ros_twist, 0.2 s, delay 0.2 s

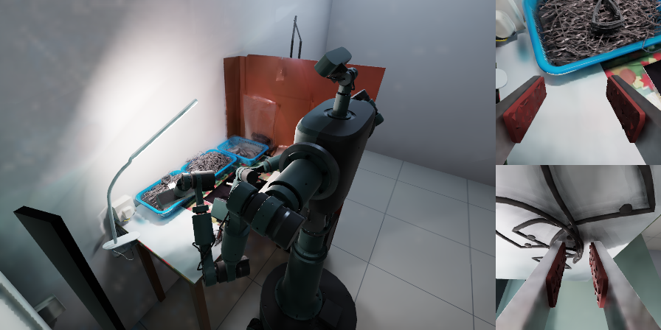R 298 234 16, -6 61 -79, -99 -12 -1, 17. L 499 283 147, 61 -19 -77, -29 -96 0, 46. Camera -176 701 826, 48 -67 -56, -81 -59 0

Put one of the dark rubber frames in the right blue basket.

right_twist: {linear: {x: -0.002, y: 0.002, z: -0.002}, angular: {x: 0.00, y: 0.00, z: 0.00}}
right_gripper: {position: 0.013}
left_twist: {linear: {x: 0.000, y: 0.000, z: 0.000}, angular: {x: 0.00, y: 0.00, z: 0.00}}
left_gripper: {position: 0.045}
